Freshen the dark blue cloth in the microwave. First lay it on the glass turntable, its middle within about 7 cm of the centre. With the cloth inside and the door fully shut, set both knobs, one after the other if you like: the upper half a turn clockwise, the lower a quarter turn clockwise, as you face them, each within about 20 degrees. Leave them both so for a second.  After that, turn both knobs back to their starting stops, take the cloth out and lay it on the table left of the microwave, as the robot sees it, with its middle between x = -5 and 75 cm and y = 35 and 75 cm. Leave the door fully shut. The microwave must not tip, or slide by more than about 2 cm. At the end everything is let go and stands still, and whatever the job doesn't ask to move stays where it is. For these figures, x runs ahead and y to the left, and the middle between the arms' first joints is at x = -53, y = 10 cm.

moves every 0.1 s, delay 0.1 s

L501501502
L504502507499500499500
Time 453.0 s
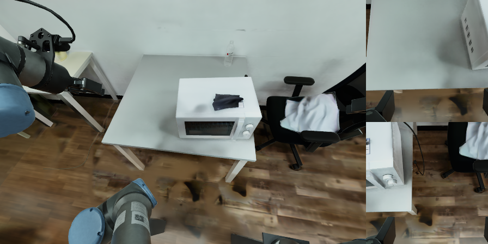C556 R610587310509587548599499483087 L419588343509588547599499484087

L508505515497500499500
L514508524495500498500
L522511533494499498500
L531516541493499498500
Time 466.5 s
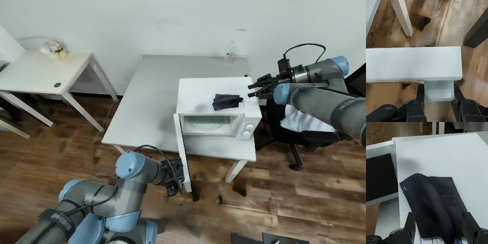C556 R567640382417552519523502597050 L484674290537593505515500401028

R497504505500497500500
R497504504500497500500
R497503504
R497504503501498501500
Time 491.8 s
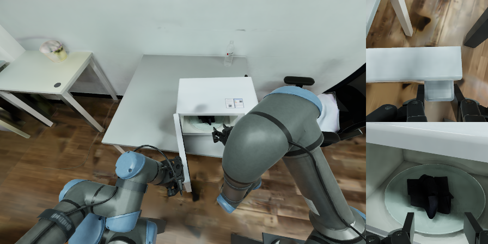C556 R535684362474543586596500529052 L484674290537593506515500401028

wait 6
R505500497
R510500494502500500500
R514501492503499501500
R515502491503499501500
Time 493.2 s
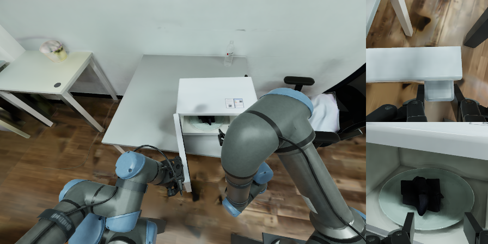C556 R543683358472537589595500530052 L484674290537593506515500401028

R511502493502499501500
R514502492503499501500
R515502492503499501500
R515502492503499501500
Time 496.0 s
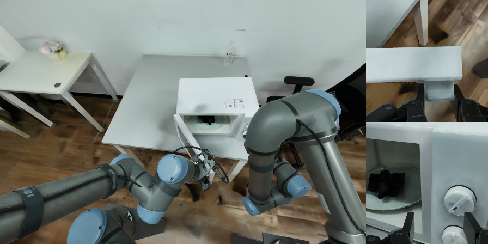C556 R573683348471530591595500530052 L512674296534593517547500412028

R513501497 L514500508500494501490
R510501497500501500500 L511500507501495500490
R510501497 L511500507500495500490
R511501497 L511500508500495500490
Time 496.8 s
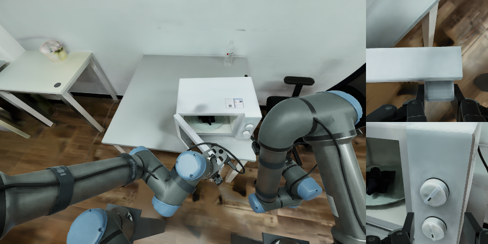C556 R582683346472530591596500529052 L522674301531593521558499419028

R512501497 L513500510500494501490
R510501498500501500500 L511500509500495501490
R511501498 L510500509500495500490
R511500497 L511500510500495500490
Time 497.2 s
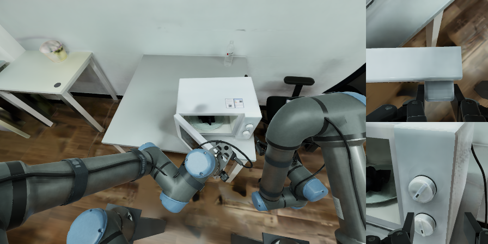C556 R586683346473530591596500529052 L526674304529593523564500423028

R513501496 L512499511500494500490
R512501497 L512500512500494501490
R513501497 L512500512501494500490
R513500497 L512500512501494500490
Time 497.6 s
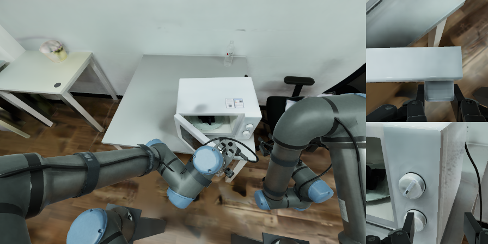C556 R591683344473530591596500528052 L531674307527593525569499427028

R513500497 L512499512501494500490
R510500498499501500500 L509500510500495501490
R510500498 L509500511500495500490
R511500497 L509500511500495500490
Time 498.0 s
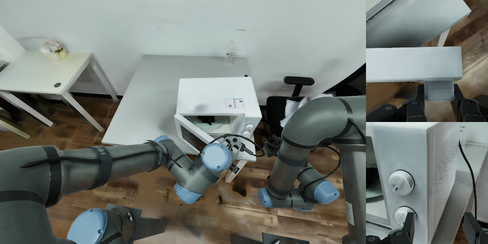C556 R595683343473530591596500528052 L535674310525593527574500432028

R513501497 L511499513501494500490
R512501497 L511499513501494501490
R512500497 L511499514501494501490
R513500497 L511499514500494500490
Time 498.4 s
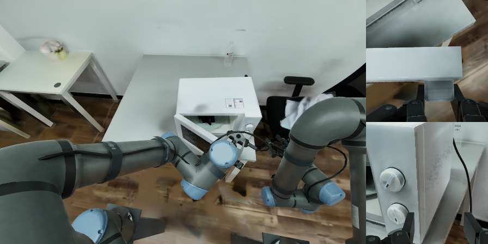C556 R600683342474531591596500527052 L539674314523593529578500437028

R513500497 L511499514500494500490
R510500498 L508499511500495500490
R505500499 L508499512501495500490
L508499513501495500490
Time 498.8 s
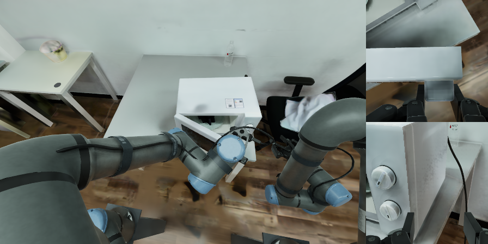C556 R604683341474531591596500527052 L543674318521593530582500443028

L510500515501494500490
L509499515500494500490
L509499515500494500490
L509500515500494500490
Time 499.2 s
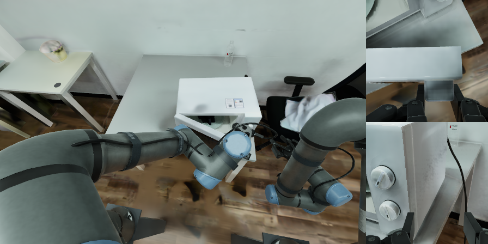C556 R604683341474531591596500528052 L547674323519593532586500448028

L509499515501494500490
L507499513501495500490
L506499512500495500490
L507499514500495500490
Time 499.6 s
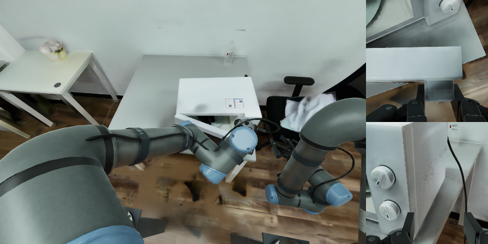C556 R604683341474531591596500528052 L550674327517593533589500454028

L508500516500494500490
L507500517501494500490
L507499516500494500490
L507499516500494500490
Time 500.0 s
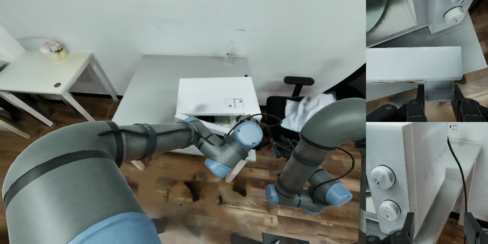C556 R604683341474531591596500528052 L553674332515593534592500461028

L507500516500494500490
L506500514501495500490
L505499514500495500490
L505499514500495500490
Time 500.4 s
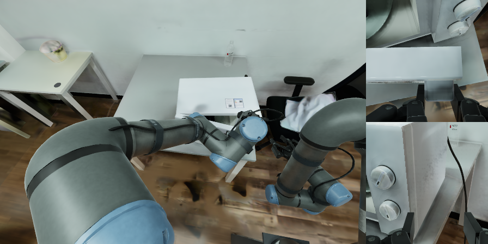C556 R604683341474531591596500528052 L555674337513593535594500467028

L505499516500494500490
L505499517501494500490
L505500518500494500490
L505499518500494500490
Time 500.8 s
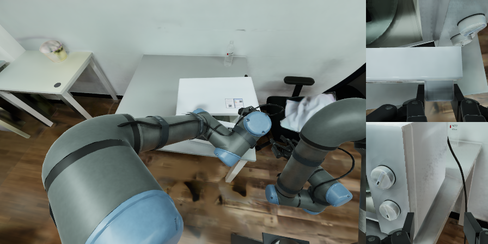C556 R604683341474531591596500528052 L557674342510593536596500473028

L505499517500494500490
L504499514500495500490
L503499515500495500490
L503499516500495500490
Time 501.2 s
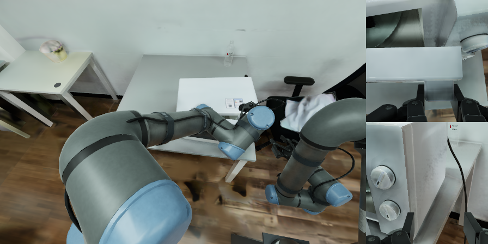C556 R604683341474531591596500528052 L559674348508593536598500480028

L503499518501494500490
L503499518501494500490
L503499518501494500490
L503499518500494500490
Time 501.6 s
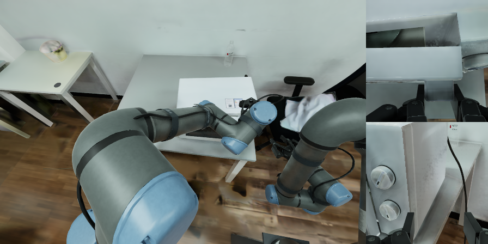C556 R604683341474531591596500528052 L561674353505593537599500486028

L503499519500494500490
L502499515500495500490
L501499509501497500490
L500499503
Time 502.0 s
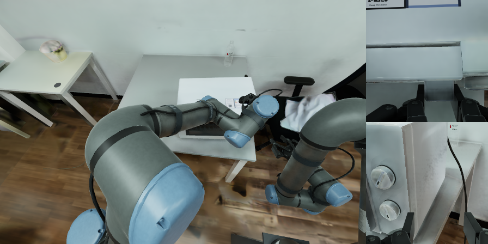C556 R604683341474531591596500528052 L562675359503593537600500493028

L499499502500500500522
L499499501500500500522
L499499501500500500522
L500499500500500500515
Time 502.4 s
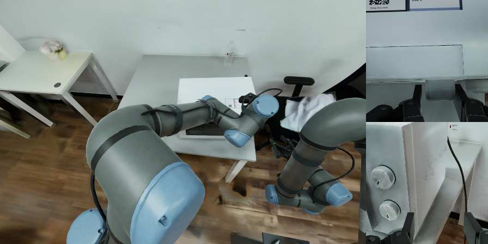C556 R604683341474531591596500528052 L562675359503593537600500494040

hold
hold
hold
hold
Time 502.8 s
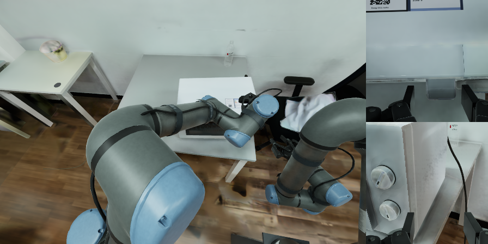C556 R604683341474531591596500528052 L562674359502593537600500494050

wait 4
L499494498
L498489496
L497485495
L496486494
L496486494
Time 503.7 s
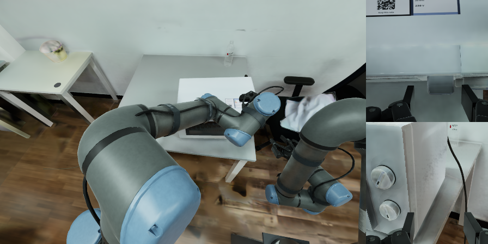C556 R604683341474531591596500528052 L561670358503593537600500493050

L496486493
L496488494
L493488496
L490489498
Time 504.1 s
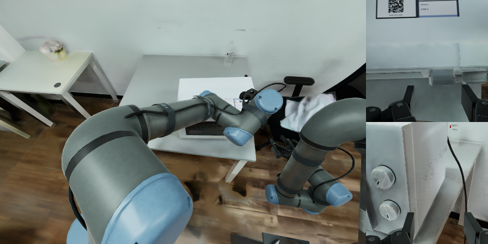C556 R604683341474531591596500528052 L560665356503593537600500493050

L488489499
L488490500
L488489500
L488489500
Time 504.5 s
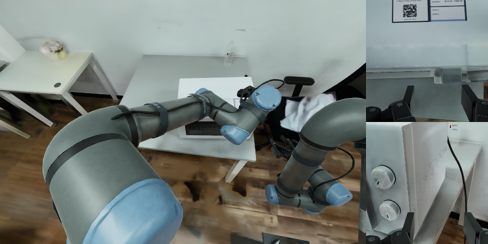C556 R604683341474531591596500528052 L556660356503593537600500493050

L489490499
L488491500
L487491501
L486491501
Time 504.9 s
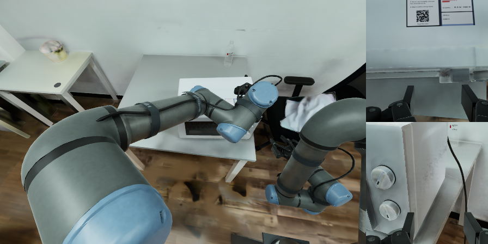C556 R604683341474531591596500528052 L552656356503593537600500493050

L487491501
L486491501
L486491502
L486491501
